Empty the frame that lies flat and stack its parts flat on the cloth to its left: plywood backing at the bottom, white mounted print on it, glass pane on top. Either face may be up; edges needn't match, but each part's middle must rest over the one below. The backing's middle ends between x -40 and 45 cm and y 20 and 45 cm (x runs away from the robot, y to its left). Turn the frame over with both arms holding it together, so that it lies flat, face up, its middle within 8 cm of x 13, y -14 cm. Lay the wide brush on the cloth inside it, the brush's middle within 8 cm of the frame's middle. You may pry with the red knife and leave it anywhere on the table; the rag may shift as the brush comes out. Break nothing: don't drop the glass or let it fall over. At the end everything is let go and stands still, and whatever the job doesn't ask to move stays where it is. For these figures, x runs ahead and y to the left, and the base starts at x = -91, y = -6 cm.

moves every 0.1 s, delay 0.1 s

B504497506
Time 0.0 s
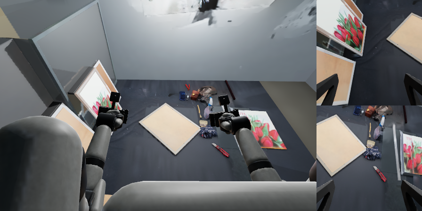C546 R582656382511567573598481503089e573602266 L444653386488565575598521498089e453601268

R500502498 L500498502 B508494510
R501502498 L500498502 B512491514
R501502498 L500499501 B514489515
R500502498 B515488516
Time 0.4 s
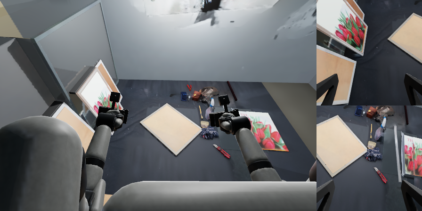C546 R581656383511567573598481503089e573602266 L444653386487565575598521498089e454601268

R500502498 B515488516
B515488516
B516488516
B516488516
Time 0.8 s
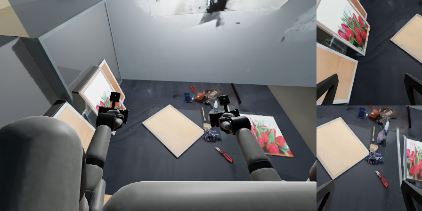C546 R583657383511567573598481502089e573603266 L445653387488565575598521498089e454602269

B516488516
B515488516
B515488515
B515489515
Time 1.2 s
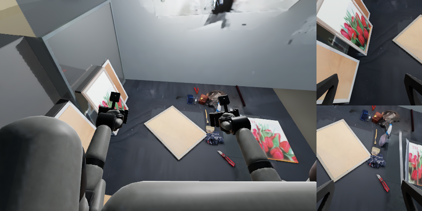C546 R582657384511567573598481503089e574603267 L444654386487565575598521499089e454602269

B515489516
B515488516
B515488516
B515488516
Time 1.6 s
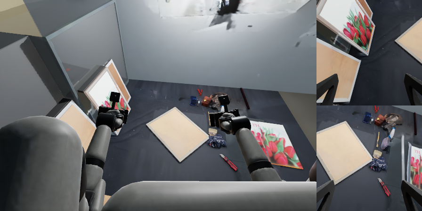C546 R583655384511567573598481503089e574602267 L445652387487565575598521498089e455601269

B515488516
B515488516
B515488516
B515488515
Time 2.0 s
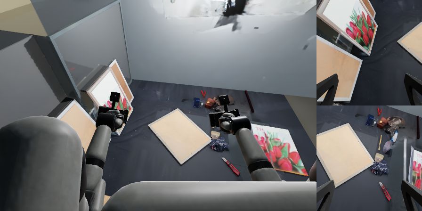C546 R580657383510567574598481504089e573604266 L443654384487565575598521499089e454603266

B515488515
B515488516
B515488516
B515488516
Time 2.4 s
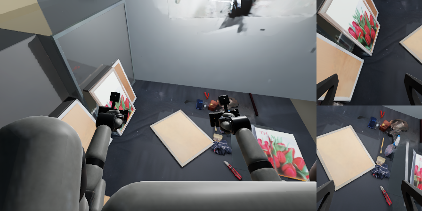C546 R577654384510567574598481504089e570600267 L440651385486565575598521499089e451599267

B515488516
B515488516
B515488516
B515488516
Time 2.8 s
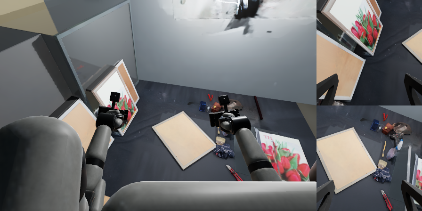C545 R581656386511567573598481503089e573602269 L444652388487565575598521499089e454601270

B515488516
B515488516
B515488515
B515488515
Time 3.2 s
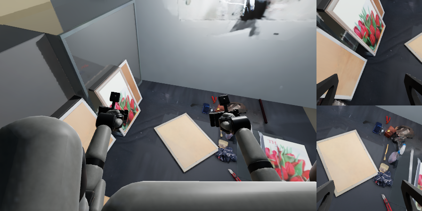C546 R582658383510567574598481504089e575604266 L444654384486565575598521499089e455603267

B515488515
B515489516
B515489516
B515488516
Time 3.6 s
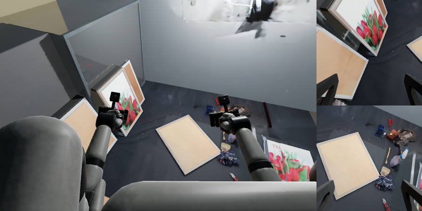C546 R582658386511567573598481503089e574605269 L444655389487565575598521499089e454604271

B515488516
B515488516
B515488516
B515488516
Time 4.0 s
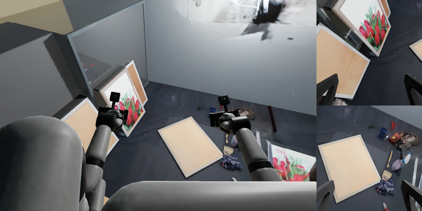C546 R582658382510567573598481504089e575605265 L445655384487565575598521499089e455604266

B515488516
B515488516
B515488515
B515488515
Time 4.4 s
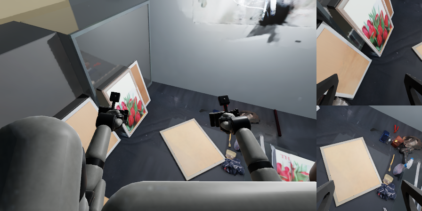C546 R581656384511567573598481503089e573602267 L444653386487565575598521499089e454601268

B515488516
B515488516
B515488516
B515488516
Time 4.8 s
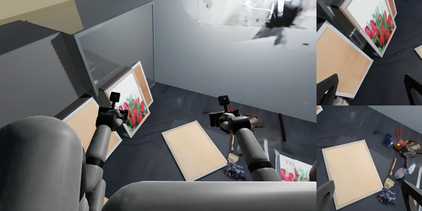C546 R580658384510567574598481505089e574604267 L443654385486565575598521500089e454603267

B515488516
B515488516
B515488516
B515488516
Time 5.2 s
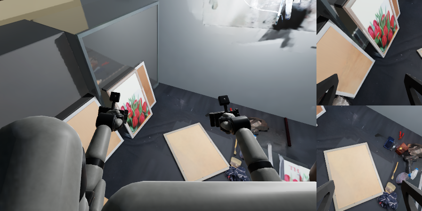C547 R582660382511567573598481503089e574606265 L445656384487565575598521499089e455605266

B515488516
B515488515
B515488515
B515488516
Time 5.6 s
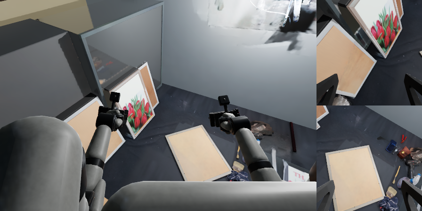C546 R580659383511567573598481504089e572605266 L443655385487565575598521499089e453604267

B515488516
B515488516
B515488516
B514488516
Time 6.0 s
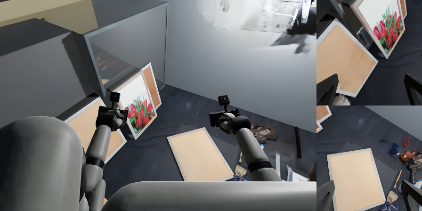C546 R583658385510567573598481504089e575604268 L445655387487565575598521499089e456603269

B514488516
B510491511
B507494506
hold
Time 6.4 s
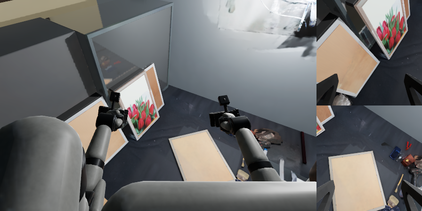C546 R586660388510567574598481505089e579606270 L448656388486565575598521500089e459605270

hold
hold
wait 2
R500507500e500507500 L500507500e500507500
R500514500e500514500 L500514500e500514500
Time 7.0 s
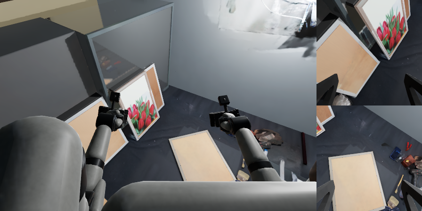C546 R586660387510567574598481504089e579607270 L448656388486565575598521500089e459606270

R500520500e500520500 L500520500e500520500
R500522500e500521500 L500522500e500521500
R500522500e500522500 L500522500e500522500
R501522500e500522500 L500521500e500522500
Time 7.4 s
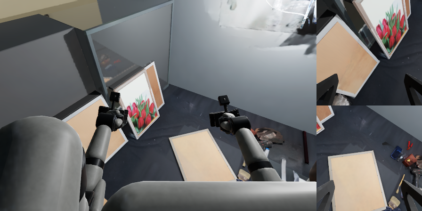C546 R581659381510567573598481504089e573606264 L443656383487565575598521499089e454605265

R500522500e500522500 L500522500e500522500
R500521500e500522500 L500522500e500522500
R500521500e500522500 L500522500e500522500
R500522500e500522500 L500522500e500522500
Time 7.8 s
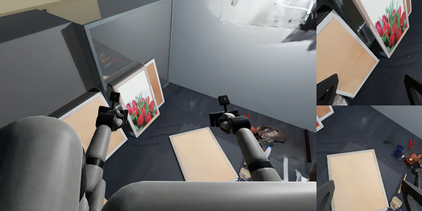C546 R584660379511567573598481503089e575606262 L446656381487565575598521498089e456605263

R500523500e500521500 L500522500e500521500
R501522500e500521500 L500522500e500521500
R500522500e500522500 L500521500e500522500
R500522500e500522500 L500521500e500522500
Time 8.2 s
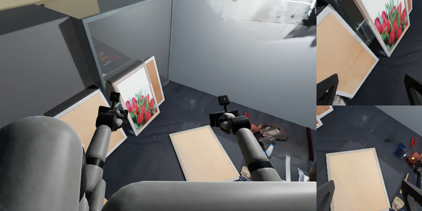C546 R581659383510567573598481504089e573605266 L443655384486565575598521499089e454604267

R500522500e500522500 L500522500e500522500
R500522500e500522500 L500522500e500522500
R500522500e500522500 L500522500e500522500
R500521500e500522500 L500522500e500522500
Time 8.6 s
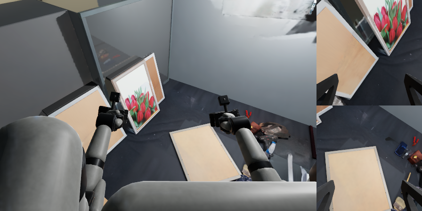C546 R583655380511567573598481504089e575601263 L446651382487565575598521499089e456600264

R500521500e500522500 L500522500e500521500
R500522500e500522500 L500522500e500522500
R500522500e500522500 L500521500e500522500
R500522500e500522500 L500521500e500522500
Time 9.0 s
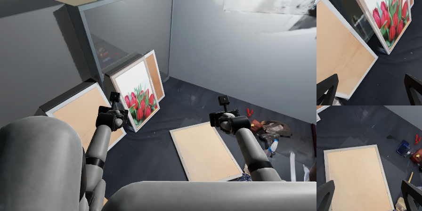C546 R582656385510567573598481504089e575602268 L445653387487565575598521499089e455601269

R500522500e500522500 L500522500e500521500
R500522500e500522500 L500521500e500521500
R500521500e500522500 L500521500e500522500
R500521500e500522500 L500522500e500522500
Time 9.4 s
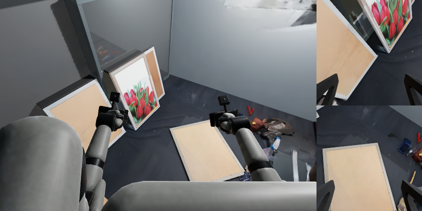C546 R584660383510567574598481505089e578607266 L447657383486565575598521500089e459606266

R500522500e500522500 L500521501e500522500
R500523500e500522500 L500521501e500521500
R500522500e500522500 L500522500e500522500
R500521500e500522500 L500522500e500522500
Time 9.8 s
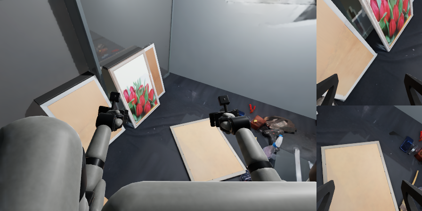C545 R579658386511567573598481503089e571604269 L442654388487565575598521498089e452603271

R500522500e500522500 L500522500e500522500
R500522500e500521500 L500522500e500521500
R500522500e500521500 L500522500e500521500
R500521500e500522500 L500521500e500522500
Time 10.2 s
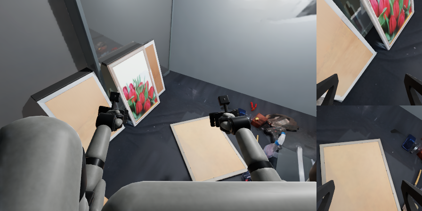C546 R582658384511567573598481503089e574604267 L445654386487565575598521499089e455603268

R500522500e500522500 L500521500e500522500
R500522500e500522500 L500522500e500522500
R500521500e500522500 L500522500e500522500
R501521500e500522500 L500522500e500522500
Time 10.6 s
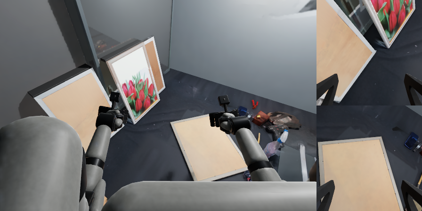C546 R584660382511567573598481503089e575606266 L447656386488565575598521498089e456605268

R500522500e500522500 L500522500e500522500
R500523500e500522500 L500522500e500522500
R500522500e500522500 L500522500e500522500
R500521500e500522500 L500522500e500521500
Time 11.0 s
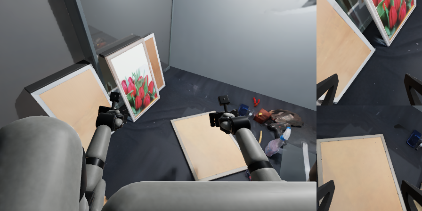C546 R580656382511567573598481503089e572602265 L442653385487565575598521499089e452601267

R501521500e500522500 L500522500e500521500
R501522500e500522500 L500521500e500522500
R500522500e500522500 L500521500e500522500
R500522500e500522500 L500522500e500522500
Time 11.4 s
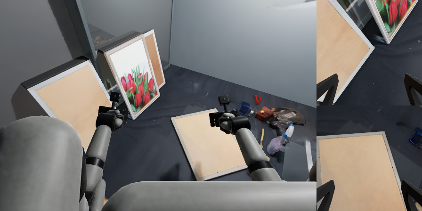C547 R578659382510567573598481504089e571605265 L440656383486565575598521499089e451604266

R500521500e500522500 L500522500e500522500
R500521500e500522500 L500522500e500522500
R500522500e499522500 L500522500e500522500
R500522500e499522500 L500522500e500521500
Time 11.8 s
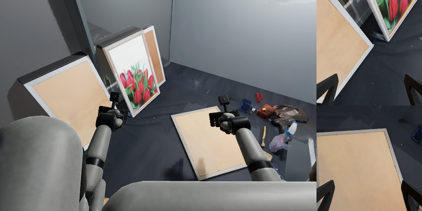C546 R583659384510567573598481504089e576605267 L446656386487565575598521499089e456604268

R501522500e500522500 L500522500e500521500
R501522500e500522500 L500521500e500522500
R501522500e500522500 L500522500e500522500
R501521500e500522500 L500522500e500522500
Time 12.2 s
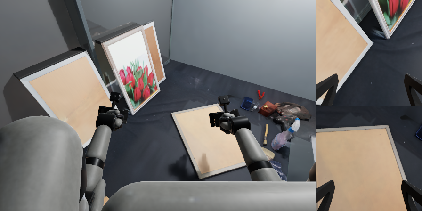C546 R580656381510567573598481504089e573602264 L443652382487565575598521499089e453601265

R501521500e500522500 L500522500e500522500
R501516500e500516500 L500516500e500516500
R501510500e500510500 L500510500e500510500
R501505500e500505500 L500505500e500506500
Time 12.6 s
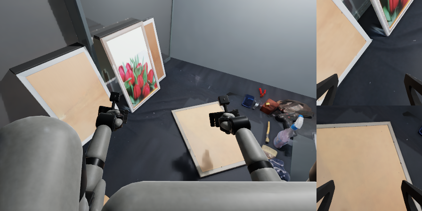C546 R579658382510567573598481504089e572604266 L442654384487565575598521499089e452603267

R502504500e501505500 L499504500e499505500
R501504500e501506500 L499504500e499506500
R501504501e501507500 L500504500e499507499
R501505500e500506500 L500505500e499506500
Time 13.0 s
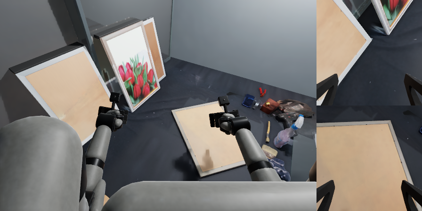C546 R583655379511567573598481504089e575601262 L445652381487565575598521499089e455600263

R500503500e500505500 L500503500e500505500
R501503500e500505500 L500504500e500505500
R501503500e501506500 L500504500e499506500
R501504500e501507500 L500504500e499506500
R501505500e500506500 L500505500e499506500
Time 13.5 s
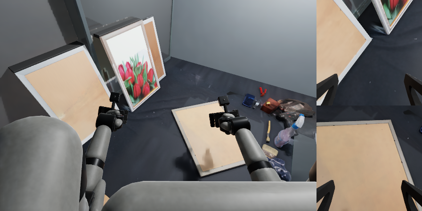C546 R583655379511567573598480504089e575601262 L445652381487565575598522499089e455600263

R500504500e500505500 L501503501e500505500
R501504500e500505500 L501504500e500505500
R501504500e501506500 L500504500e499506499
R501503500e501505500 L500504500e499506499
R501503500e501504500 L500503500e499504500
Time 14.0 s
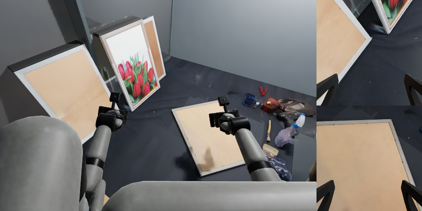C546 R582658383512567573598480502089e572603266 L445654387488565575598522497089e453602269

Re500502500 Le500502500
Re500501500 Le500501500
Re500501500 Le500501500
hold
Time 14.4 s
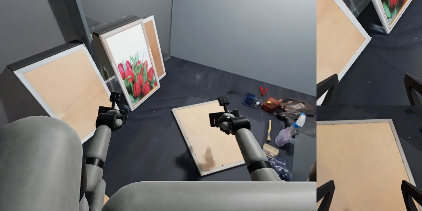C546 R582657383512567573598481502089e572603266 L445654387488565575598521497089e453602269

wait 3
R501508500e500508500 L500508500e500508500
R501515500e500515500 L500515500e500515500
R501520500e500520500 L500521499e500520500
R501522500e500521500 L500522499e500522500
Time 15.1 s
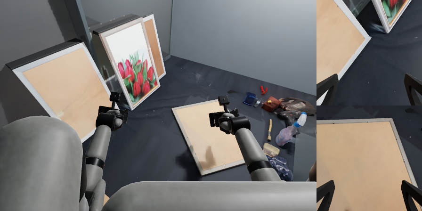C546 R584659385510567573598481504089e577605268 L447655386487565575598521499089e458604268

R500522500e500522500 L500522500e500522500
R501522500e500522500 L500521500e500522500
R501522500e500522500 L500522500e500522500
R501522500e500522500 L500521501e500522500
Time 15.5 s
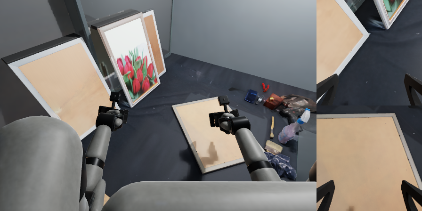C546 R580660381512567573598481502089e571606264 L443657384488565575598521497089e451605266

R500522500e500522500 L499522500e500522500
R500522500e500522500 L500522500e500522500
R501521500e500521500 L500522500e500521500
R501522500e500521500 L500522500e500521500
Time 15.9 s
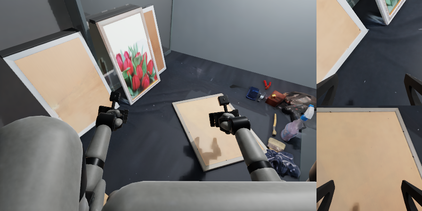C547 R581660381511567573598481504089e573606264 L444656383487565575598521499089e454605265

R500522500e500522500 L500522500e500522500
R500516500e500516500 L499516500e500516500
R501510500e500510500 L499510500e500510500
R501506500e500506500 L500506500e500506500
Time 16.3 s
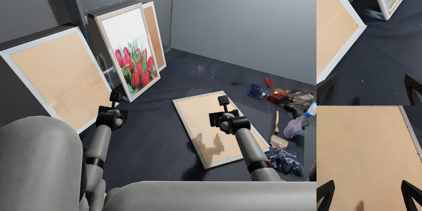C546 R582658380511567573598481503089e574604264 L445654383487565575598521498089e454603265

R500505500e500505500 L499505500e499505500
R500505500e501506500 L499505500e499506500
R501505500e501506500 L499505500e499507500
R501506500e501506500 L499506500e499506500
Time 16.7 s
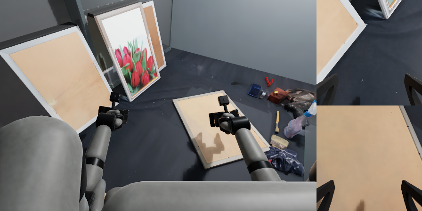C546 R582658380511567573598481503089e574604264 L444654383487565575598521498089e454603265

R500505500e500505500 L500504500e500505500
R501505500e500505500 L500504500e500505500
R501504500e501506500 L499504500e499505500
R501505500e501506500 L499504500e499506500
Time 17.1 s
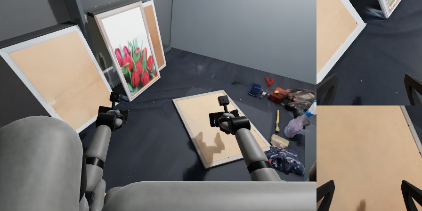C546 R583659382511567573598481503089e574605265 L446655385488565575598521498089e455604267

R501506500e500506500 L499506500e500506500
R500505500e500505500 L500504501e500505500
R500505500e501505500 L499504500e499505500
R501505500e501506500 L499504500e499506500
R501506500e501507499 L499505500e499507500
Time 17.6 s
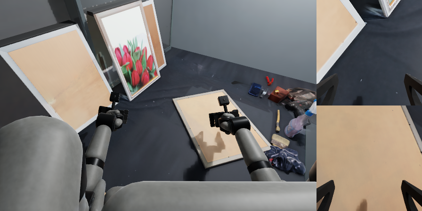C546 R583659382511567573598481503089e574605265 L446655385488565575598521498089e455604267

R501506500e500506500 L499505500e499506500
R500503500e500504500 L500503500e500504500
R500502500e501503500 L500502501e500503500
R501502500e501503500 Le499502500
R501502500e500503500 Le499502500
Re500503500 L499501500e499503499
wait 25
R496505500499493496460 L503501499499505506460
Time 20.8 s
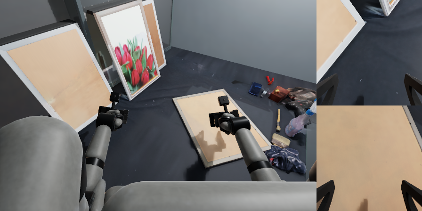C546 R579658383512567573598481502089e571604267 L442654387488565575598521497089e450603269

R492509500499485492460 L506500498499509512460
R490513498498482491465 L508499498499511515475
R494512497498483490486 L505496500500511515500
R494509498498483490500 L506493501500512514500
